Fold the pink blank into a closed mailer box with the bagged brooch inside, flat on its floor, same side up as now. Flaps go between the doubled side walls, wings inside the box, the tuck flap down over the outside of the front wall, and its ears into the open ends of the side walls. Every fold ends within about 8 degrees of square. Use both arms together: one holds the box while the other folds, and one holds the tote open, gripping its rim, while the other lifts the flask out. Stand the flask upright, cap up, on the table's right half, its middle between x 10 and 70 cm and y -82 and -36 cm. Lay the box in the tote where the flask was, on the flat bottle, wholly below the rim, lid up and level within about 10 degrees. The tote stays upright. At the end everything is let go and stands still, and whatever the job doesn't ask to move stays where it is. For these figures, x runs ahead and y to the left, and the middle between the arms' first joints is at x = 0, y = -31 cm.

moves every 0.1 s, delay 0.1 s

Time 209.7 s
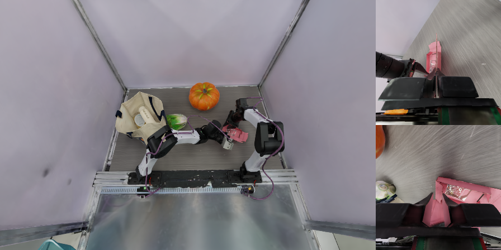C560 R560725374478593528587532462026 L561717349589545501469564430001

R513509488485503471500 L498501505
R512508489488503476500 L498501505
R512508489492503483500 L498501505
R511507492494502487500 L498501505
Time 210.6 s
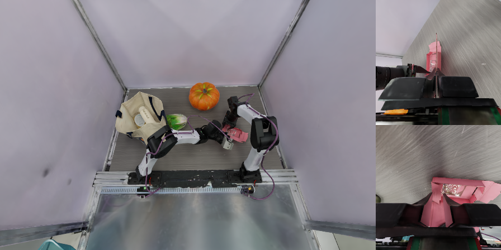C560 R560727373497598518590510458030 L561717349589545501469564430001

R510506493496501489500 L498501505
R510506493497501491500 L498501505
R510506494497501493500 L498501505
R510506494497501494500 L498501505
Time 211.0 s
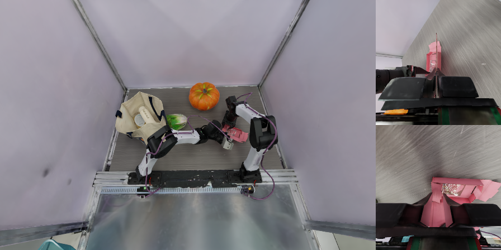C560 R560727373501599517591506458030 L561717349589545501469564430001

R510506494497500494500 L498501505
R508503495497501492500 L498501505
R506500495498501490500 L498501505
R504498496498501489500 L498501505
R502495497498501489500 L498501505
R500494499496501484510 L498501505
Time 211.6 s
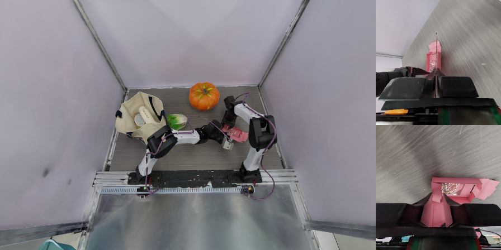C560 R560727373507598516591501458030 L561717349589545501469564430001

R497493500494501479510 L498501505
R496492502493501474511 L498501505
R499491502493501472505 L498501505
R506493499495502476500 L498501505
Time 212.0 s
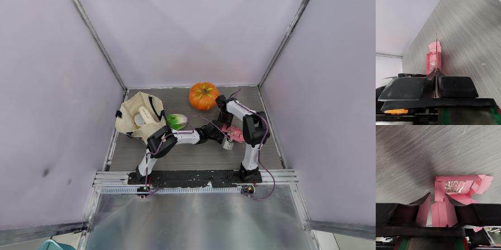C560 R556727375523597510590482461041 L561717349589545501469564430001

R511495496496503481500 L498501505
R513496495498503486500 L498501505
R510496498499502488500 L498501505
R507495501500501492500 L498501505
